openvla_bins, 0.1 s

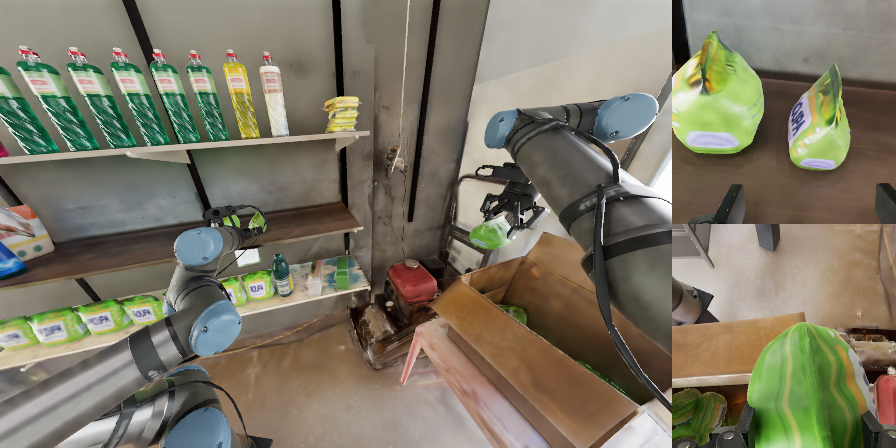R 461 23 543, -31 90 31, -29 -40 87, 64. L -332 37 685, -16 -5 99, 95 -27 14, 87. Camera 761, -7 -90 -43

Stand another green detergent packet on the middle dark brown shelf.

129 128 129 128 128 128 73 128 128 128 128 128 128 254
